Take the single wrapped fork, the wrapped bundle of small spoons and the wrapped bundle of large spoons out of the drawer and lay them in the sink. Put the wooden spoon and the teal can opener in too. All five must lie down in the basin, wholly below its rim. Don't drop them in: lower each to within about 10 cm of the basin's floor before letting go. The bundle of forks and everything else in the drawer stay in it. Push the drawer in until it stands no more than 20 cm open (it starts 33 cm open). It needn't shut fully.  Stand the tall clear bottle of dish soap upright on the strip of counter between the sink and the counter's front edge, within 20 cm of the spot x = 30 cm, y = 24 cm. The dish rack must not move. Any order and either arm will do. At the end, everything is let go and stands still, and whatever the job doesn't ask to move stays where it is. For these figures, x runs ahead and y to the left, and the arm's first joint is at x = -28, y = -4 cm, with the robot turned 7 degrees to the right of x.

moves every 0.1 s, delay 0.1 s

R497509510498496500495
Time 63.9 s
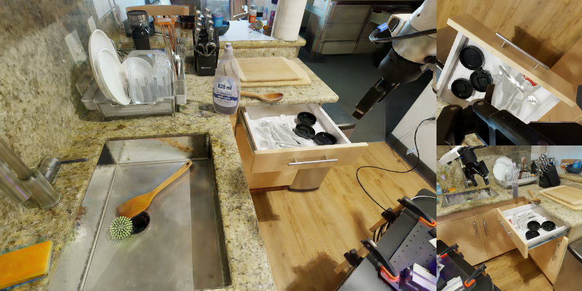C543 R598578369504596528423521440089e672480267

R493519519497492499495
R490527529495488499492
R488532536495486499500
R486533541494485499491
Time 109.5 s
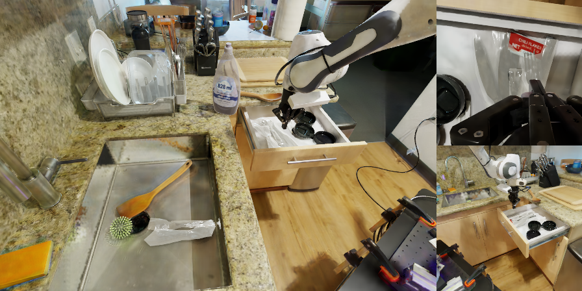C543 R570636420501600498403501477000e625506338

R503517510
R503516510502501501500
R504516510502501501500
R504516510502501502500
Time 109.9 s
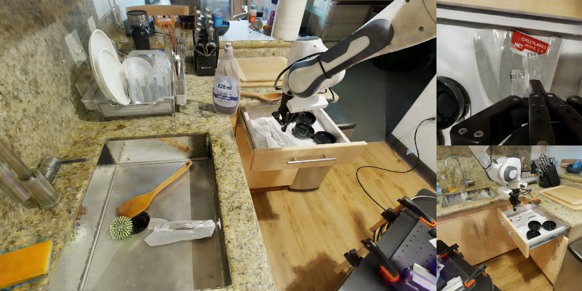C543 R571640421502600498403501478000e625508340

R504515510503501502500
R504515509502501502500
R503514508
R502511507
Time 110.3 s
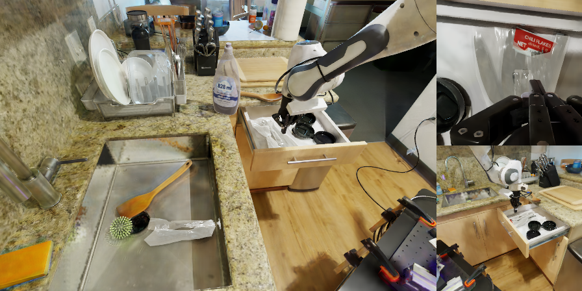C543 R572643422501600498402501478000e624510341

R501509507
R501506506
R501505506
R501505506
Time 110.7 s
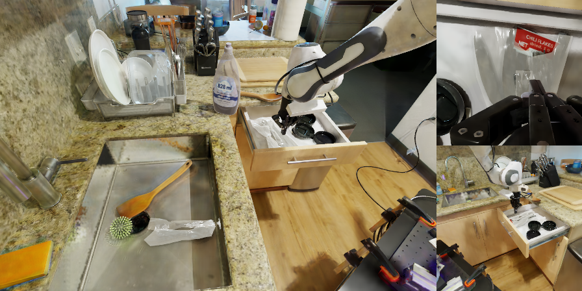C543 R572643422501600498402501478000e624511342

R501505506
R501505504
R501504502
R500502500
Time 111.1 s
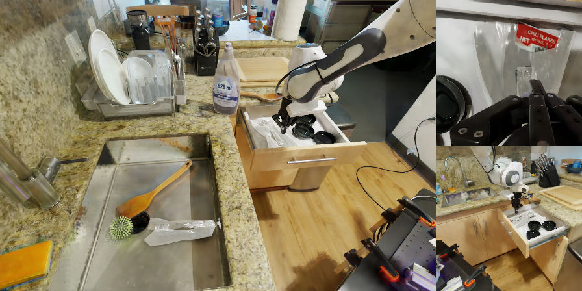C543 R572645424500600500402500479000e624511342

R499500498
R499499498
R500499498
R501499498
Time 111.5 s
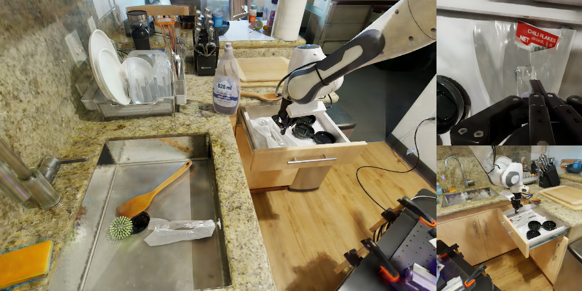C543 R572645424500600500402500479000e624511342

R501499499
R501499499
R501499499
R501499499
R501499499
R503509491
R505519484
R506528479
R507533477
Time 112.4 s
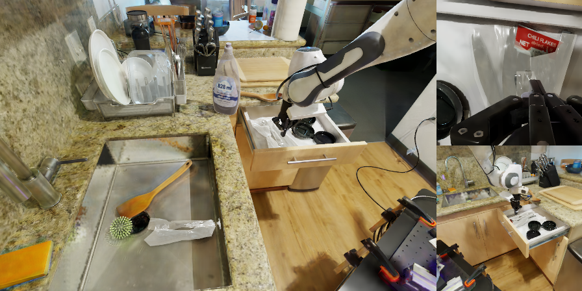C543 R573649421500600500402499478000e624512343

R505533483
R503532490
R500526496
R499521500
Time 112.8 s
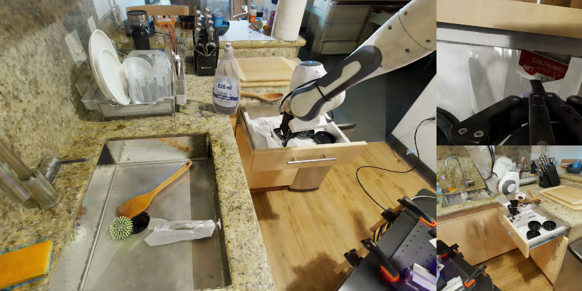C543 R574657416500600499403499478000e623514344

R497514505
R496509509
R495506514
R495504518
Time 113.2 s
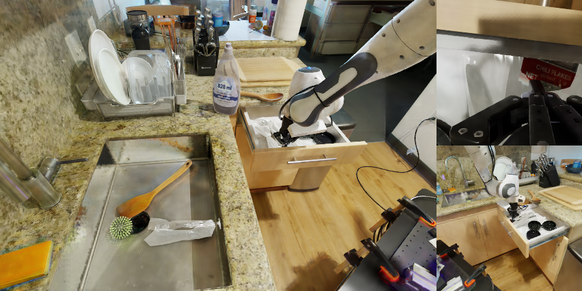C543 R574660416499600500403499478000e623516345

R496505516
R498505512
R499505508500501498525
R499505506500501498525
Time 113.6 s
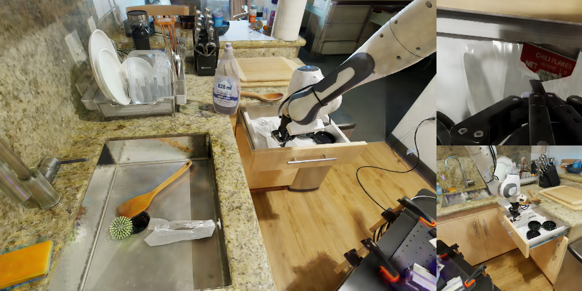C543 R574660419499600501402499478003e622517345

R499504505500501498522
R499504505500501498513
R500504504
R501503502
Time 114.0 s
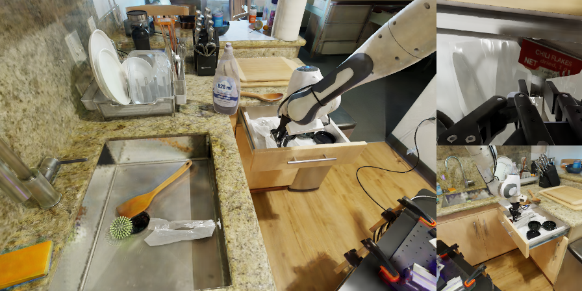C543 R573661420499600501402499478026e622518346

R501502501
hold
hold
R501498499
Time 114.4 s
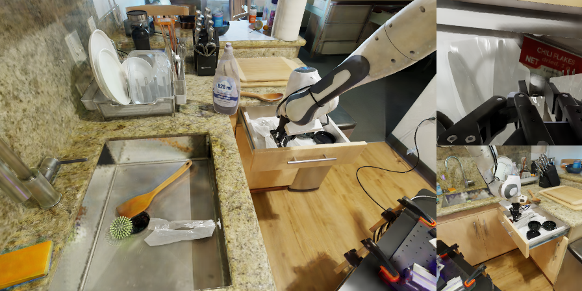C543 R573662420500600500402500479026e621519346

R501498499
R501498499
R499498504
R497498508
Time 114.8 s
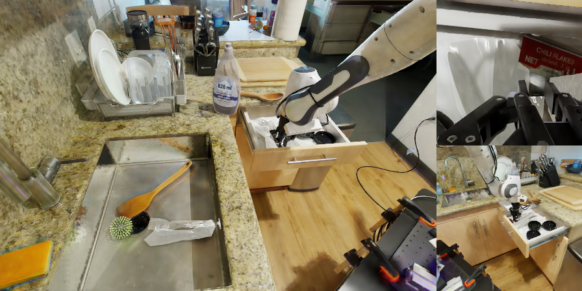C543 R573662420500600501402501479026e621519346

R496499513
R495500517
R495502520
R495504522
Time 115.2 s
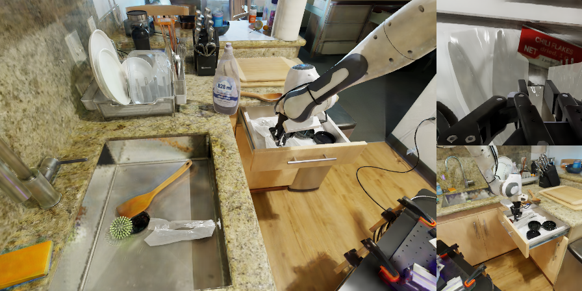C543 R572660425501600501402501480026e621521347

R496505517499500501475
R497505512499499501475
R498504507499499501477
R499503504499499501488
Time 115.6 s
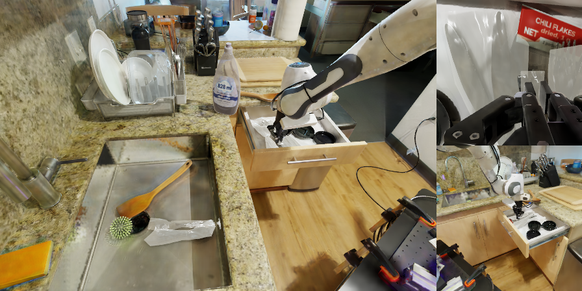C543 R571660428501600501402502480013e620523348

R500503502499499501488
R500503502499499501488
R500503501
R500503501
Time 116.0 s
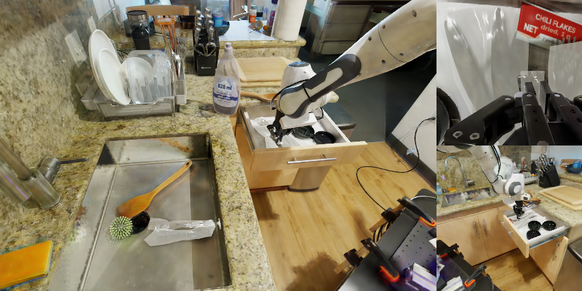C543 R571660428501600501402502480013e620523348

R500503500
R499503499
R500491497
R500478495
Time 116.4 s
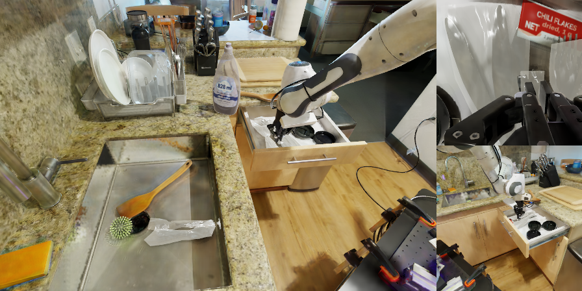C543 R571660429501600500402501480013e621523349

R501470484
R502463474
R505458465
R509456457
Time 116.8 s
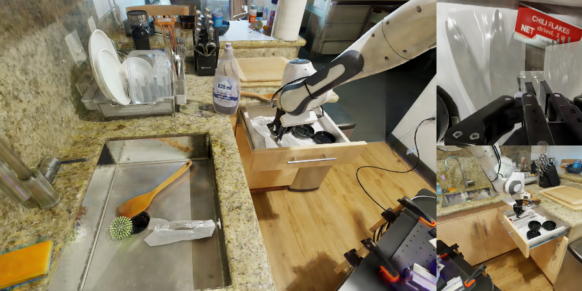C543 R570656425500600499402500478013e622519347

R509463464
R509471473
R507479482502502500490
R506485488503502500490
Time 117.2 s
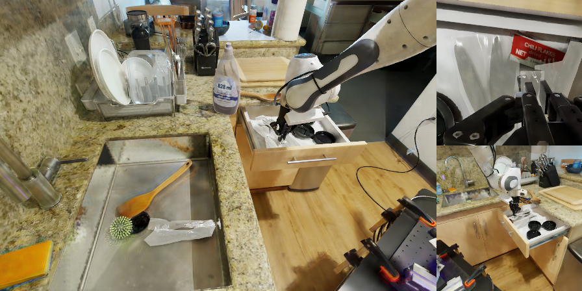C543 R571651419501600498403500477013e623513343

R505487491503502500490
R503487493503502500490
R503488494503503500490
R504491495502502500490
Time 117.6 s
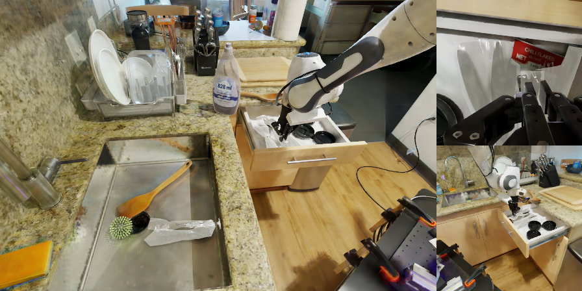C543 R572649418500600499402500478013e624511342

R504496496
R504500498
R502503500
R501503502
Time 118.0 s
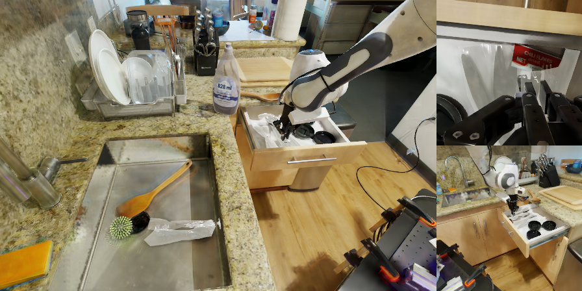C543 R573647416500600500402500479013e625508340

R499503503
R498502503
R497502503
R497502503
R497502503
R497502503
R498502503
R498502502
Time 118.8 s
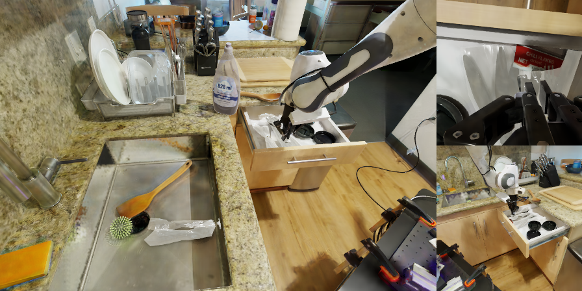C543 R573647417500600501402500479013e624508340

R498503502
R499503501
hold
hold
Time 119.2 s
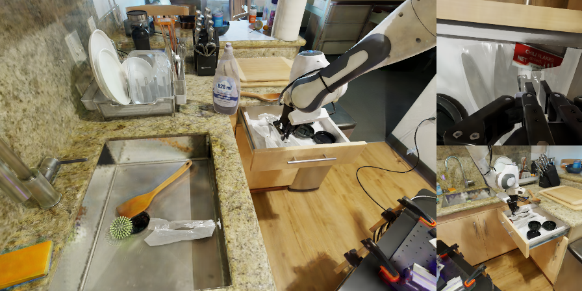C543 R573648417500600501402500479013e624509340

hold
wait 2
R503481482
R505463466
R508446450
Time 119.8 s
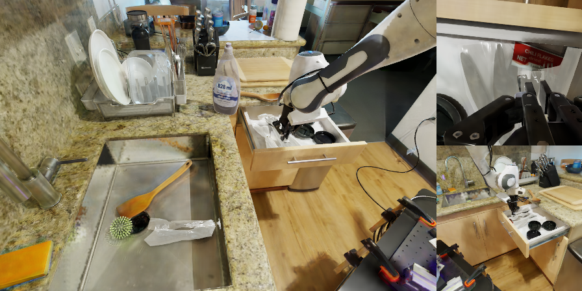C543 R572647416500600501402500478013e625507338

R511433437
R514444446
R513445442
R511448440
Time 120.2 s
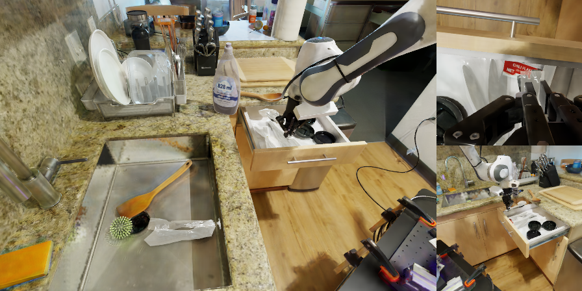C543 R571631405499600502403500478013e629496329

R501456441498496499490
R491462444498490498490
R481472452498484498490
R475481460498480498490
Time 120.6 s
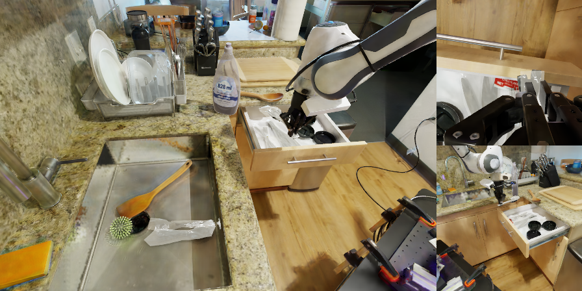C543 R566620392500600501404500471013e633489320

R470489468498478498490
R467494474498476498490
R463495479498476498490
R460498482498476498490
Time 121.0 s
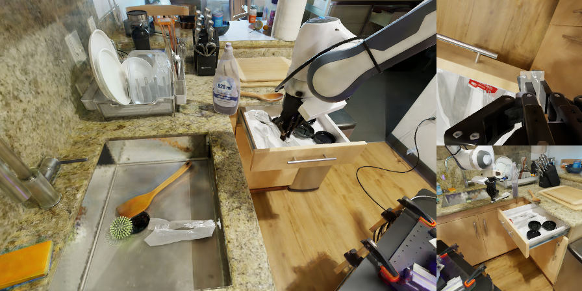C543 R556617383500600501413500451013e631489317

R457500483497476498490
R456502484497476498490
R455502484497476498490
R455502485497476498490
